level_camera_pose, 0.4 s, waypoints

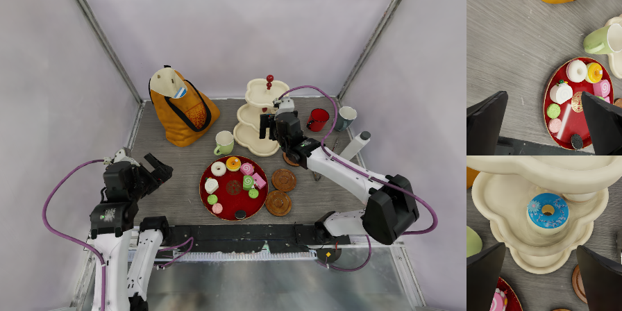R 143 640 501, -12 38 92, 99 1 13, 82. L -275 636 289, -1 60 80, 80 -47 37, 86. Camera 854, -2 87 50, 100 2 0
R536660375488538592599501513082 L431659322499560580580453537086

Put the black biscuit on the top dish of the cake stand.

R532666356490556582599500512078 L431659322499560580580453536086
